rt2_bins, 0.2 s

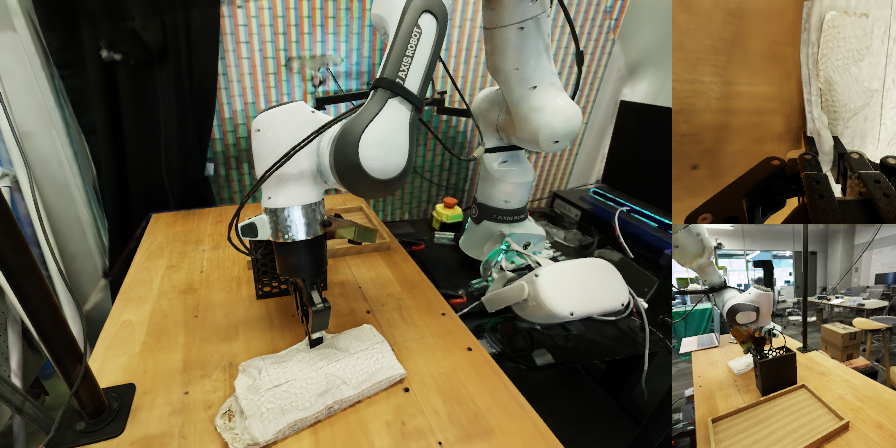R 483 298 22, -8 30 -95, -23 92 31, 10. Camera 516 678 434, -15 -87 -48, -99 17 0

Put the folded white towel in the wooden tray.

0 127 129 139 128 128 128 254
